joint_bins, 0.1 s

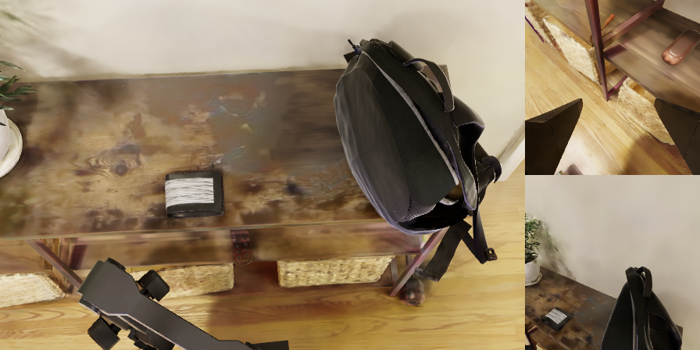R joints 56 165 44 76 11 10, 232 282 90, 54 46 -70, 65 -76 0, 86. Camera -124 -3 1530, 40 -4 -92, -10 -100 0

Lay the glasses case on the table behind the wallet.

128 132 130 131 129 129 254
